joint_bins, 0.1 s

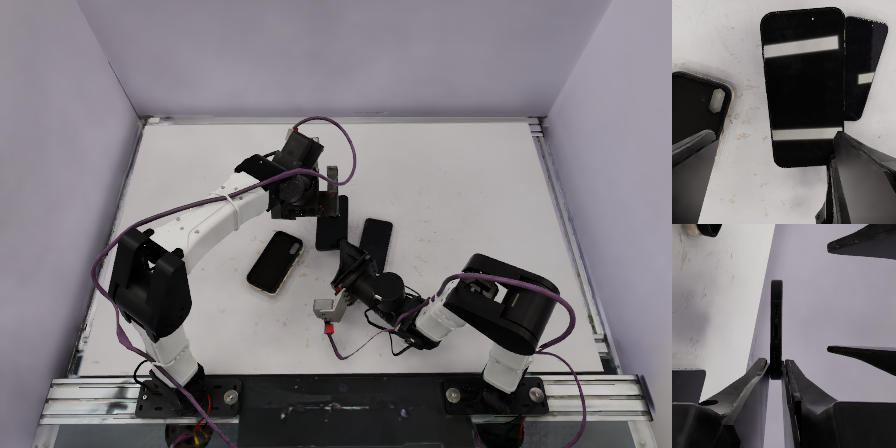R joints 55 102 22 68 11 -92, 285 -7 113, 70 68 -20, 8 19 98, 8. L joints -34 103 88 -44 -5 -31, 351 56 159, 46 -22 -86, -9 -98 20, 85. Camera -165 3 966, 52 1 -86, -1 -100 -1

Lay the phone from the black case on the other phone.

128 128 128 128 128 128 0 127 129 129 128 127 124 255
